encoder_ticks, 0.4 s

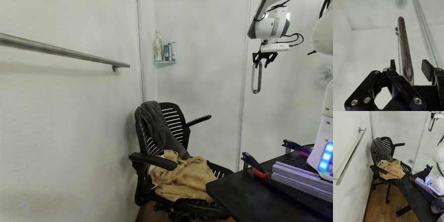R joints -12 14 -27 -112 17 158 -16, 577 -456 438, 45 -33 -83, 59 81 0, 52. Camera -156 574 396, 89 -40 -21, -42 -91 -4
1914,2206,1735,778,2243,3843,1867,52

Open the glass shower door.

1892,2252,1756,807,2279,3855,1842,7
